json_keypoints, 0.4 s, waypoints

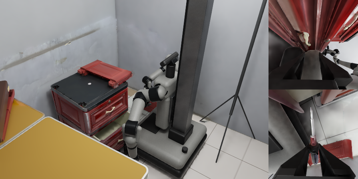R 258 -123 216, 0 11 -99, 92 -40 -4, 27. L 166 254 154, 75 -66 -2, 1 -2 100, 43. Camera -600 1236 1483, 48 -67 -56, -82 -58 0
{"right": {"points": [258.2, -136.5, 335.4, 236.8, -114.0, 217.1, 280.1, -132.7, 215.1]}, "left": {"points": [75.5, 333.5, 155.9, 166.0, 253.9, 185.0, 165.3, 254.9, 122.3]}}

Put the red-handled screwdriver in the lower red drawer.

{"right": {"points": [232.4, -16.8, 415.6, 214.5, 10.0, 299.5, 234.4, 7.9, 297.7]}, "left": {"points": [117.7, 328.3, 296.6, 177.4, 221.7, 319.0, 188.5, 234.2, 257.1]}}
